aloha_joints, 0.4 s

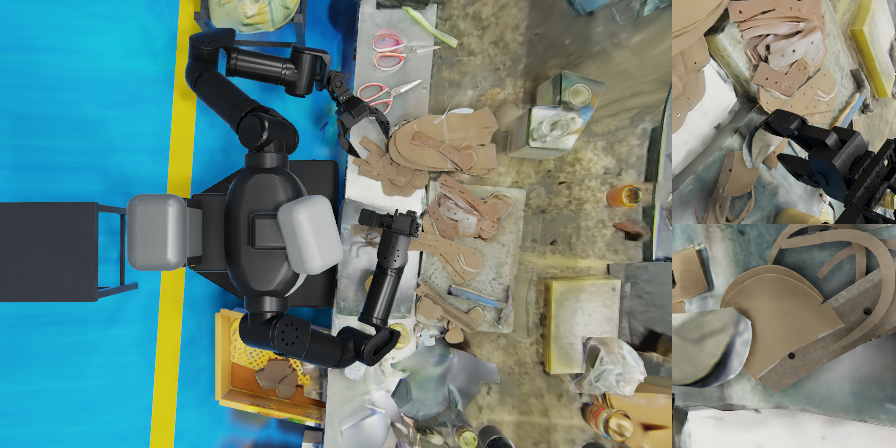R joints -49 -20 78 -96 55 -3 88, 391 4 61, 20 -6 -98, 26 97 0, 65. L joints 56 38 32 -136 23 16 -47, 277 241 190, 49 -70 -53, -82 -57 0, 92. Camera 158 -13 2000, 0 2 -100, 100 -1 0
[0.985, 0.662, 0.556, -2.374, 0.406, 0.273, -0.815, 1.00, -0.852, -0.346, 1.368, -1.667, 0.962, -0.049, 1.535, 0.71]

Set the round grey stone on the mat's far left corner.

[0.985, 0.662, 0.556, -2.374, 0.406, 0.273, -0.815, 1.00, -0.868, -0.358, 1.346, -1.721, 0.942, -0.038, 1.583, 1.00]
